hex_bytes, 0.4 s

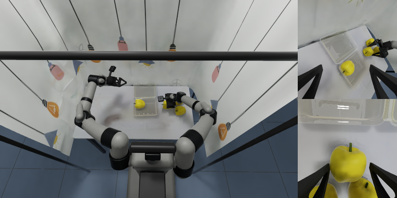R 139 1188 654, -27 96 11, -8 -14 99, 76. L -214 996 735, 72 60 35, 69 -52 -51, 88. Camera 1252, -1 86 51, 100 1 0

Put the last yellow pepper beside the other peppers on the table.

8198067877FE7F580425C800800800800800800012
